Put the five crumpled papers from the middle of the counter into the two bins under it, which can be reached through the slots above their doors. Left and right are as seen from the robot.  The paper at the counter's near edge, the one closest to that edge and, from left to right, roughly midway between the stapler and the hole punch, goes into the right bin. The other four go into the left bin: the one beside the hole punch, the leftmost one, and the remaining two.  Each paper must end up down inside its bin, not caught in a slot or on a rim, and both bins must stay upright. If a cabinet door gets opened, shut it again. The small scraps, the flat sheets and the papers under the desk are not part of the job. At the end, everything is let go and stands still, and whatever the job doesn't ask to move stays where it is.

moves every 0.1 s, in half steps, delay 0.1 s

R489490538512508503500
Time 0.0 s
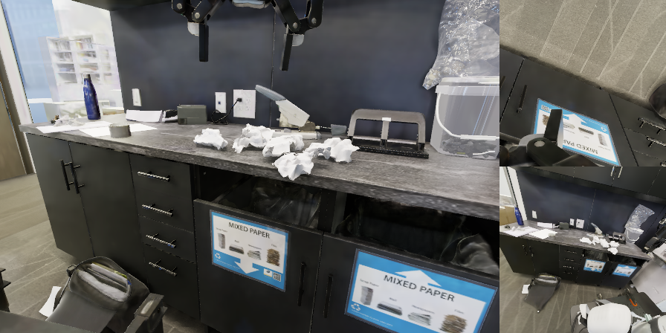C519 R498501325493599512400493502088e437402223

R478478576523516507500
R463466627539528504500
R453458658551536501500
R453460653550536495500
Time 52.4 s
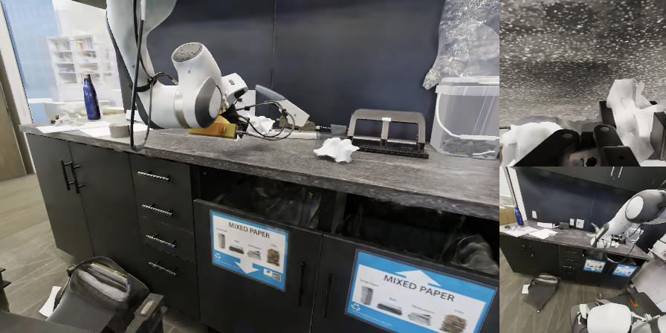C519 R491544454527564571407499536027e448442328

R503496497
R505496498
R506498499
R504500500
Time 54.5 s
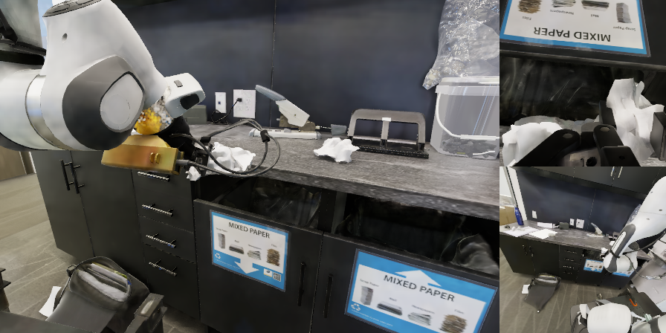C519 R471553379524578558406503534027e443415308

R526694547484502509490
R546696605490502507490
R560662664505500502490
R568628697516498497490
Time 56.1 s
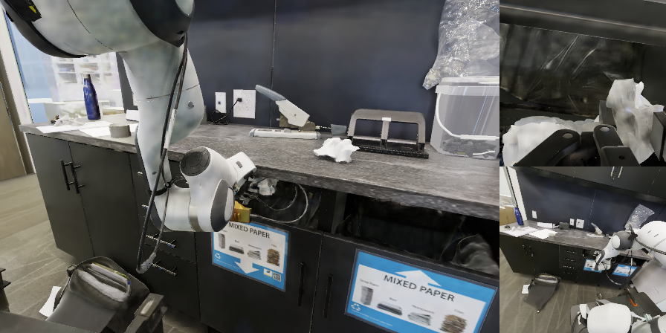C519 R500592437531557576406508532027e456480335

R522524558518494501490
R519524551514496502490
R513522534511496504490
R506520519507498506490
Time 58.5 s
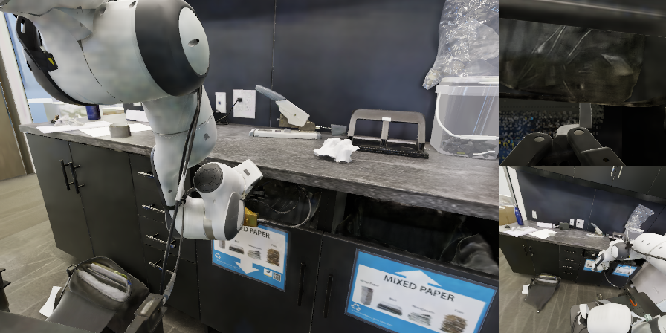C519 R504595446529550582405505531053e460495332

R491498462493504503500
R483498429487510506500
R475488393480516509500
R469474369476522511500
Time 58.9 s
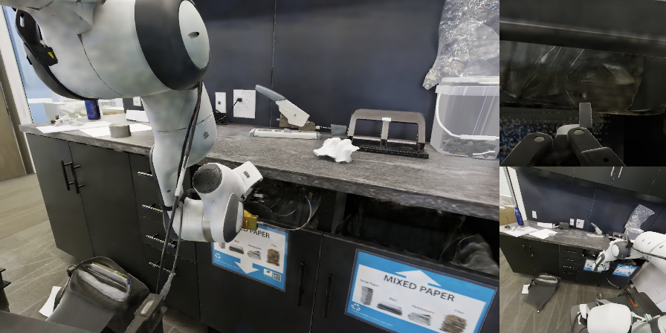C519 R504597442530553580405505532053e460491332

R467456361471524513500
R469444356466524513500
R478426352459522516500
R488416345454522519500
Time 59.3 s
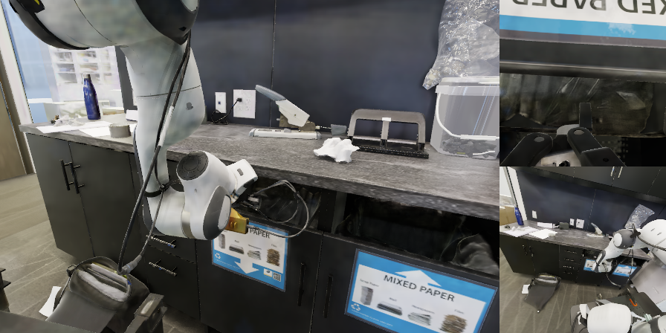C519 R500595426533564570408504540053e457474334

R504394344447518520536
R515376346444514521536
R536350358443504519531
R551330371447494518522
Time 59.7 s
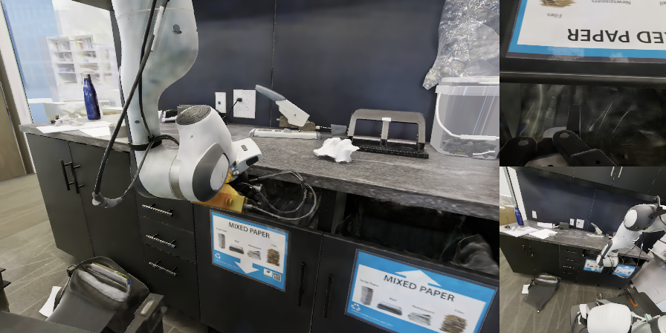C519 R502584409531581549411506546072e457448328

R572320399453480513512
R591316421460470509500
R607334455471458504500
R612354486480450500500
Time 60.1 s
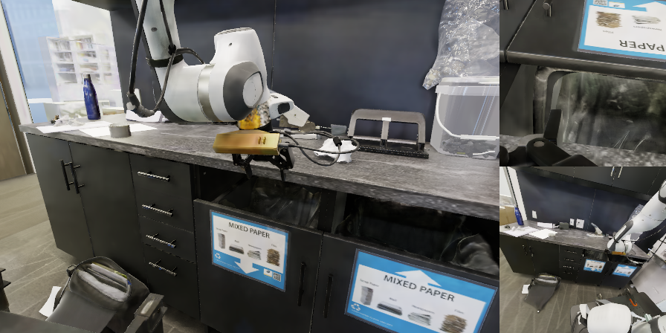C519 R515559397522593530407510536089e462422311

R617388521489446494500
R621418548496444491500
R615454568502444490500
R612476581507446490500
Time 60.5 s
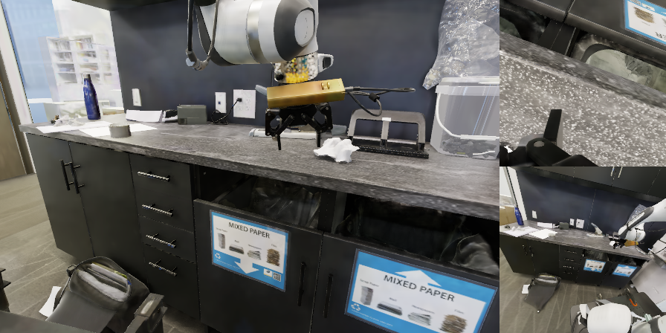C519 R534540397517594529402515510089e471416298

R607496585511450491500
R604504589514452492500
R598506585516456493500
R593502583517460494500
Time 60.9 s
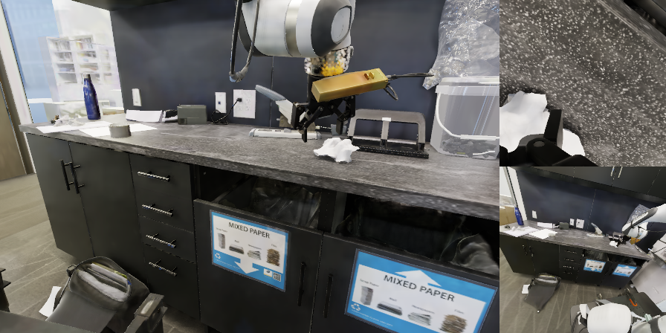C519 R549537405515592536404522484089e481422298

R586498577517464494500
R580496573518468496500
R571494569518470496500
R568494566519474498500
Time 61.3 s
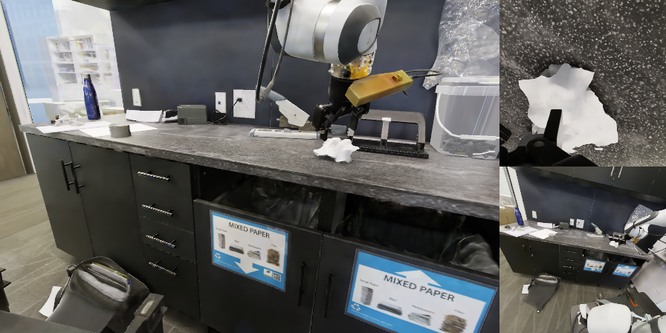C519 R561536412512589543409528468089e491431298

R561494560519476498500
R556494556517478499500
R537498542513486500500
R517500532511494504500
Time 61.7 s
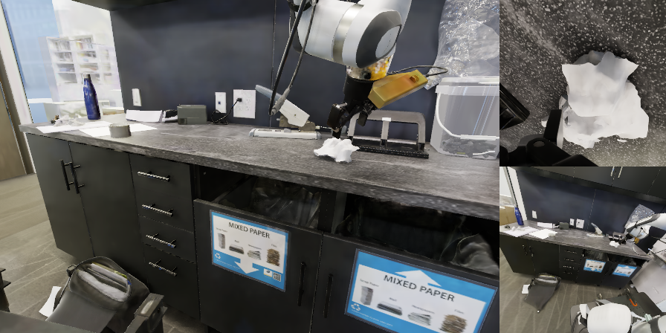C519 R570534417509587549415532459089e496439298

R505502526509498505500
R497500523507500506500
R498500521506500504500
R499500518506500504500
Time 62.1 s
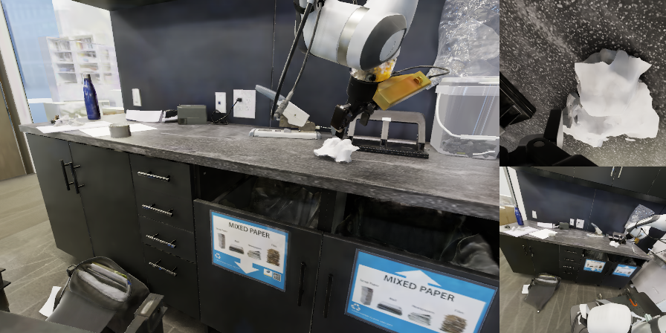C519 R571534418508586551415533458089e498442298

R499500518506500504500
R499500518506500504500
R500502515
R501502511
